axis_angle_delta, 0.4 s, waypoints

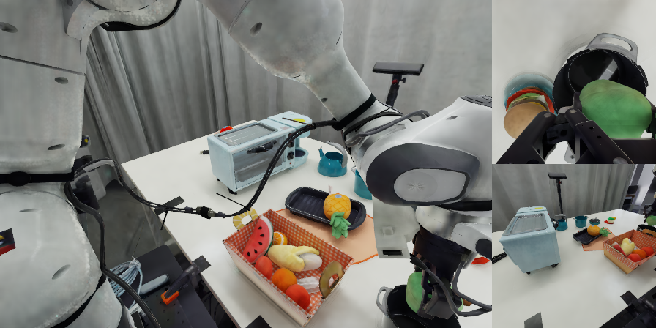R 480 -293 127, 0 -1 -100, 85 52 -1, 56. Camera 100 -338 561, 50 73 -48, 80 -60 -8

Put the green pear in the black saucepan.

position: -0.1 -0.1 -2.2; rotation: -0.20 0.68 0.70 0.3; gripper: 1.7
